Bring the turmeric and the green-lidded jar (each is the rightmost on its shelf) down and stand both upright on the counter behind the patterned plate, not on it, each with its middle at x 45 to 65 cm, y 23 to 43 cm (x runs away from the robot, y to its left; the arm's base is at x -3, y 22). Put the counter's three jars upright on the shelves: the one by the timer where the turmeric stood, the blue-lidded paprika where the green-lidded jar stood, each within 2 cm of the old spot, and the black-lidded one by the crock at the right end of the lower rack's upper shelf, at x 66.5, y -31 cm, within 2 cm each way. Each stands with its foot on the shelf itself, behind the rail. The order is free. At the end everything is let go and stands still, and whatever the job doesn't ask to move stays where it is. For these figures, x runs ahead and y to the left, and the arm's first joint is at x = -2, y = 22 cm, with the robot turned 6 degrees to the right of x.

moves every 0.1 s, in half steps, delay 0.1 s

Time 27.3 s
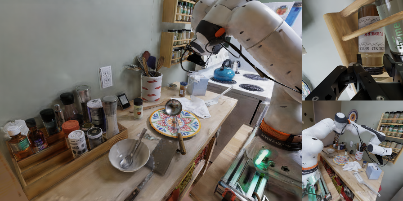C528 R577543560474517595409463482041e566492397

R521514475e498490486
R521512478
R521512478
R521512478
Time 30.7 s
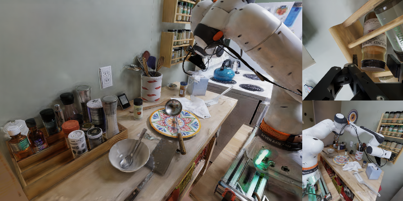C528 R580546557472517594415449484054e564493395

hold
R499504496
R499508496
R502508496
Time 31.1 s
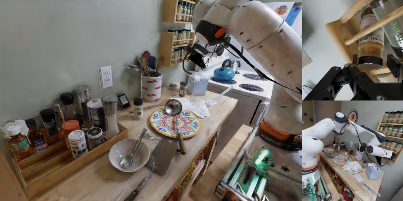C528 R579544557471516594416448483054e565491396

R503506497
R503504497
R504504499
R504504499
R503502497
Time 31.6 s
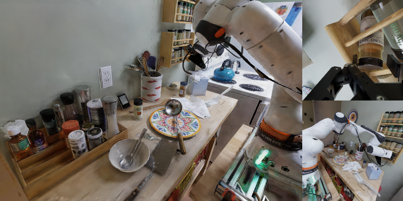C528 R579544557471517594416448483054e565491396

hold
hold
hold
hold
R500500500501500499460
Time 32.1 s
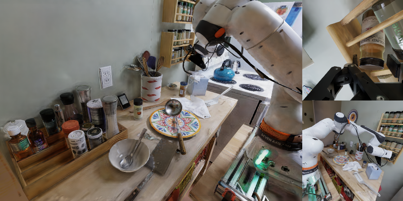C528 R579545557471517594416449483054e565491396

R500500500501500499460
R500500500500500500460
R499500501501500501460
R499500501501500501460
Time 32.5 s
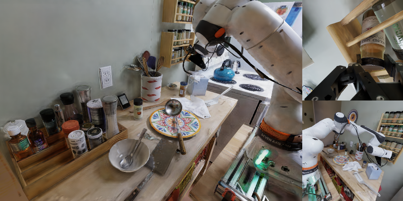C528 R579545557471517594416449483042e565491396

R499500501501500501460
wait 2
R509490495
R517478489
R529466484
R536456480
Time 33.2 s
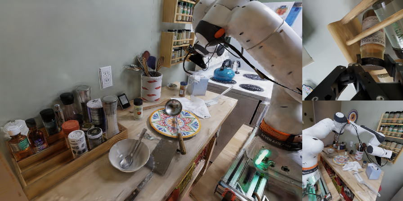C528 R580544556471517594415450483042e565491395

R539450474
R539448472
R538444467497498506490e548426475
R537444466497496506490e553420472
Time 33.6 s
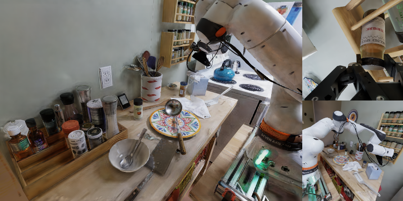C528 R586538554473516595414452484042e566489393

R539442450497496506490
R543440435498496507490
R527442406500490503490
R508446380499482499490
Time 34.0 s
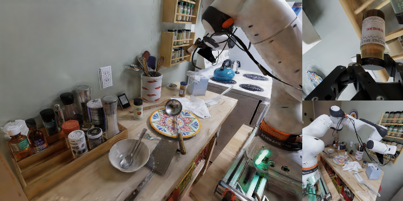C528 R593531549474517595414452485042e569481387

R464460356500470492490
R431476341502462485490
R407494335501456480490
R398506335499456476490e528460357
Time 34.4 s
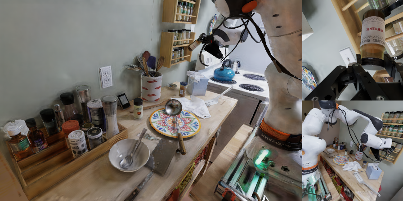C528 R589522530465517592413459474042e573471370

R395514341500456473490
R396514345502458470490
R398518349504460469490
R401520349504462466490
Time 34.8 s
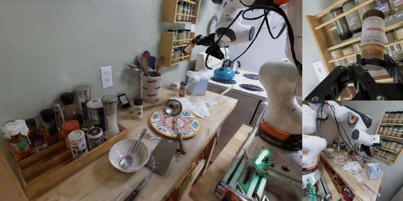C528 R573525507448523582416469456042e575468349

R399524351505462465490e463570354
R400526352505462465490e470578353
R403528352505462465490
R405528354503462465490
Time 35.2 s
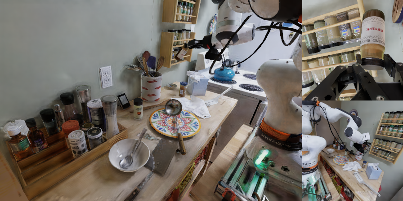C528 R556530485437531571423483439042e573474330

R403530355501460466490
R402532356501458466490
R399536365503454468490
R400542372501452469490
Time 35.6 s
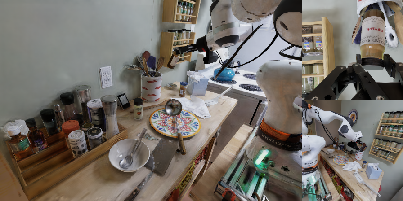C528 R540536463429541557437496423042e575483312

R399550386501450469490
R399558397501448469490
R398566412503446468490
R397568424504444469490
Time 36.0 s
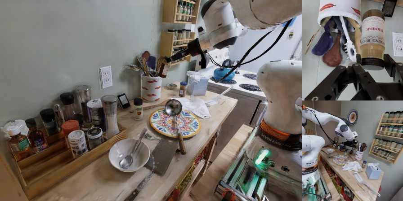C528 R524543444423552537459503409042e579487304

R400582440505444473490
R405596451504444477490
R426614473502458485490
R444622492499470490490
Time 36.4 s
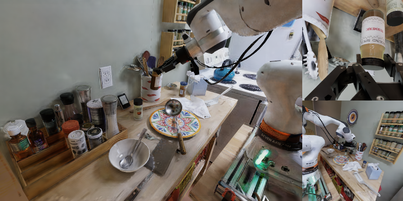C528 R510559430424563515489510401042e576489306

R459620508499482499490
R464614514498490504490
R468598516500496506490
R471584516500498506490
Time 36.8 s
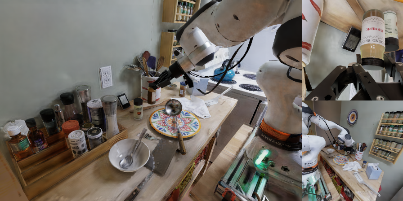C528 R508577429426566510496510401042e569489313

R473560515500498506490e471486560
R473544515500500506490e478484553
R475522515501500507490
R478506515501500507490
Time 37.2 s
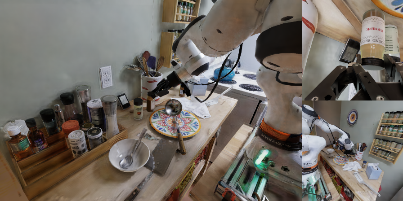C528 R506588429426567509497510401042e564491317

R481496515501502507490
R481492515501502507490
R483494514500502506490
R483494514500502506490
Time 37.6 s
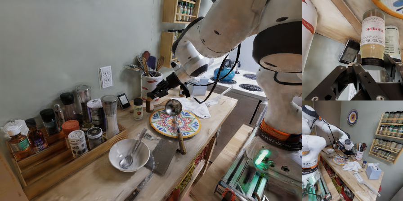C528 R506588430426566509497510401042e563491318

R485494511498502507490
R488496508
R496498504
hold
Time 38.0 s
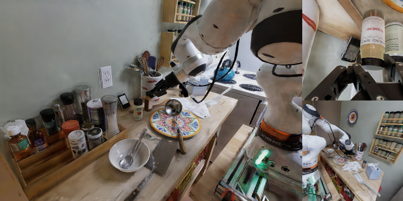C528 R504588431424564509496510401042e564489321

hold
R502502496
R502504496
R503502497
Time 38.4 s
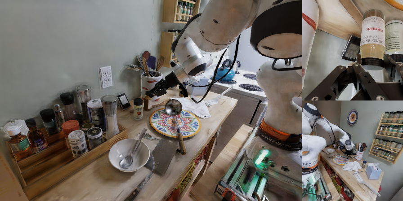C528 R504588431423564509496509401042e564487323

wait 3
R501508499503500494490
R501516499503500492490
R501522499503500492490
R500526500503500492490
R499524501502500493490
R498520504
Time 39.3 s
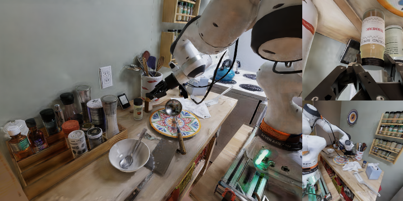C528 R504590431425566509497511401042e563488322

R498514507
R498508510
R500508508
R500508508
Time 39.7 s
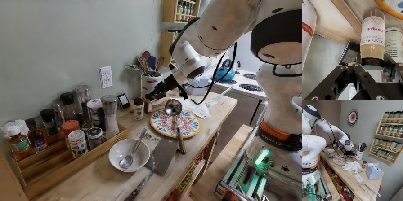C528 R503591430426566510497511401042e563489321

R500508508
R500508508
R500508508
R503508506
R503508503
R506508500
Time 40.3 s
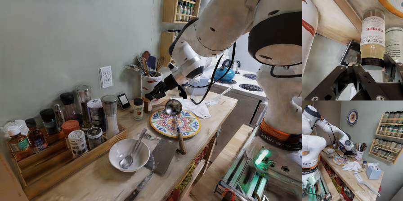C528 R503591432426566510497512401042e562490322

R504508499
R506508497
R506508497499500499514
R506508497499500499512
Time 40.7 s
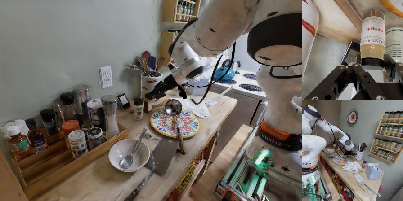C528 R503591432426566510496511401042e562490322

R506508497499500499512
R506504497499500499506
R509482497
R510464496
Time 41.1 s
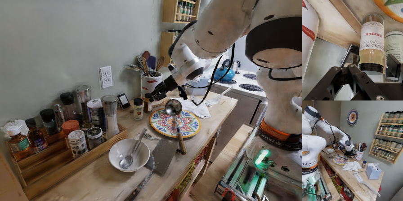C528 R504593432427567510496511401054e562491322

R524434491
R536410483
R524410447490512493514
R506422415483524488514
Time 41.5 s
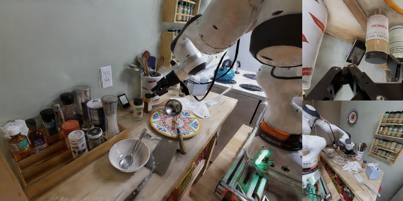C528 R507583434427567513493512401057e566489317

R484454395479534484511e611476399
R471480390479536481500e601486409
R474494407482534481500
R480498429485530484500
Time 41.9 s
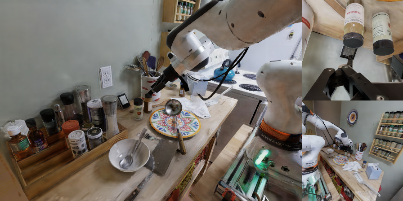C528 R503578420434573518479504402068e577487306

R486498456488524487500
R490500471492518488500
R495498486495512491500
R499498493497506494500
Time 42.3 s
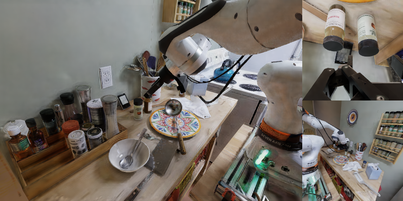C528 R500579413441578521467500405068e583488300

R503496494
R504498496
R504498496
R504498496
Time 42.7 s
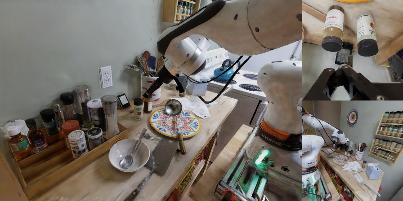C528 R499579413441578521466500406068e583488300

R503496494
R502496493
R500496494
R499496496
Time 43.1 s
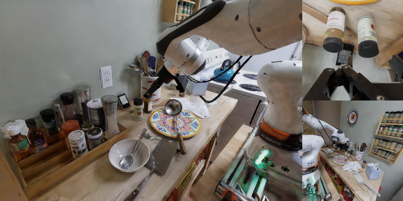C528 R500579412443579522465501406068e583488300

R500496497
hold
hold
hold
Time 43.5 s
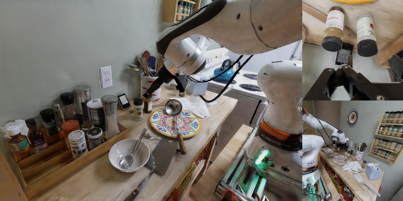C528 R499578412443579522465501406068e584488300

hold
hold
hold
hold
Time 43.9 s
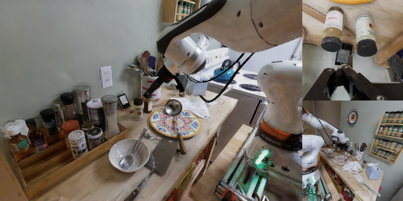C528 R499578412443579521465499406068e584487300

hold
R494514503501500499495
R487526507501500499495
R473548509
R460564516
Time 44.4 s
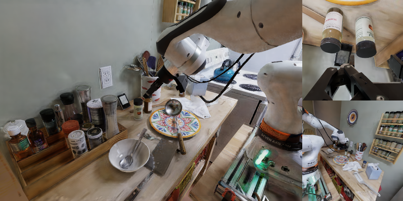C528 R499580411443580521466500406063e583487301

R450566522
R448562529
R455550531504502504500
R462542530504502504500
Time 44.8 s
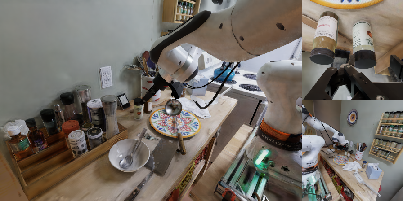C528 R494589411444580519466499406063e577490303

R472530526506502503500
R481520521
R487516518
R489514518
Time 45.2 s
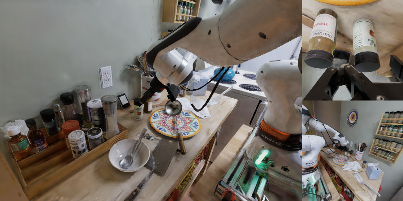C528 R492591412444580519466499406063e574492305

R491514517
R491514517
R494514517
R495510513
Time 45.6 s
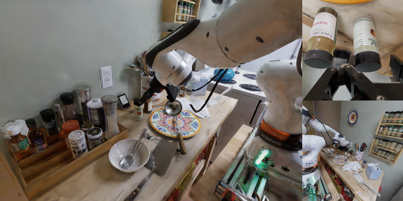C528 R491592413443580521465499406063e573493304

R497504508
hold
R499498496
R500498494
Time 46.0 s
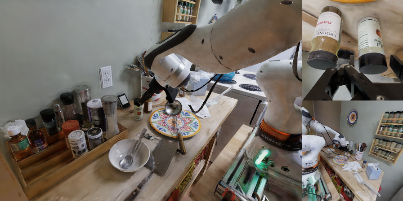C528 R490593415443579523465502406063e571496304

R500498494
R500498494
R500498494
R500498494
R502498496
R502498496
R503498497
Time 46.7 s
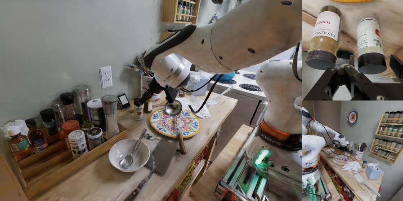C528 R490593415443579522465501406063e571496304

R503498497
R503498497
R503498497
R503498497
R503498497
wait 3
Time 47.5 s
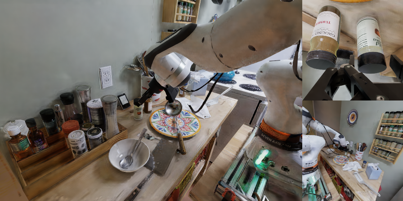C528 R490592415443579522465500406063e571495304

hold
hold
hold
hold
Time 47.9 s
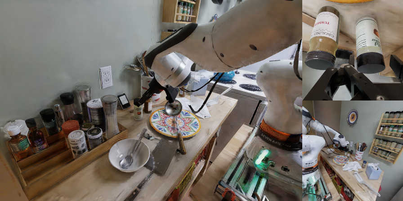C528 R490592414443579521465500406063e572495304

hold
R501502501500498500460
R501502501500498500460
R500502503500500500460
R499502501500500500460
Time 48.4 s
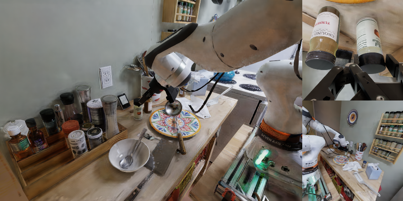C528 R491592414443579521465500406048e572495304

R499502501500500500460
R499502501500500500460
R499502501500500500460
hold
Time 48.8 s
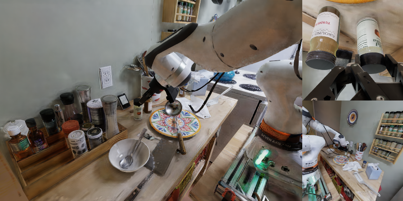C528 R491592414443579521465500406046e572495304

R499484501
R500466500
R503428500
R504392496
R507364490
R510352485496502501490e586420499
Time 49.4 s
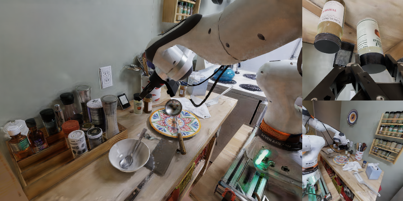C528 R491583416443579522467503406046e575492304

R526350495496506504490e589426499
R539352507496510507490
R569370536498516510490
R591388560501522513490
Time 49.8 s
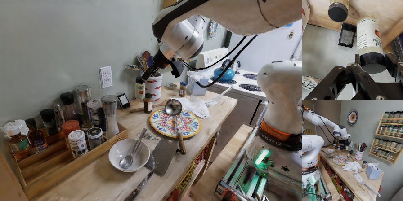C528 R495560418441578524465502406046e586483303

R610410580504528516490
R618424592508530517490
R620434599512532519490
R619434607515532519490
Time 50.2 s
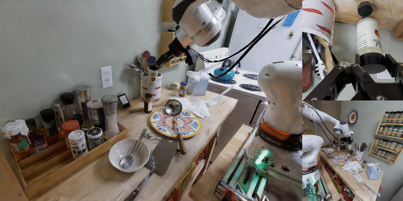C528 R511549431439573532453499412046e591479303

R616436616519536520490
R614438626522538521490
R613444636523538519490
R611448640523538519490
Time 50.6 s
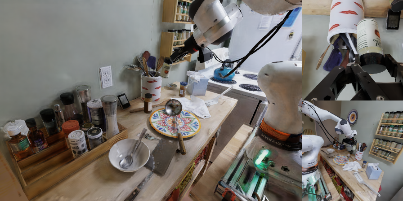C528 R531544447440566546439499421046e590477306

R610450644523536519490
R608452645523534519490
R607454649523532519490
R602454654522530518490
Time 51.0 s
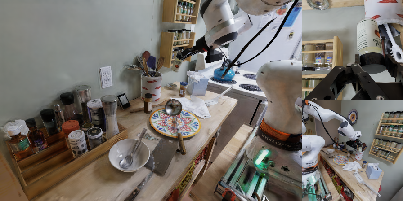C528 R550541466444556562426500433046e582476315

R598454658522524518490
R592454660522520518490e467462649
R588454664521512519490e486458664
R586454669521508519490
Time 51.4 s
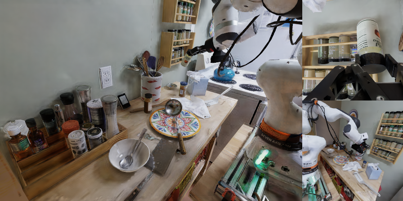C528 R568539486449546573417499444046e577471333

R583452671522500521490
R580450674522494521490
R578448671522488523490
R568450661520484522490e655450675
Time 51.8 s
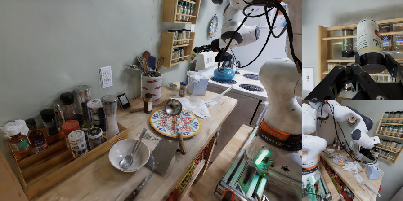C528 R583537507448537577417497445046e580465357

R547444626518484519490e633466631
R534440607516480518490
R516446578514482512490
R521458581511480512490
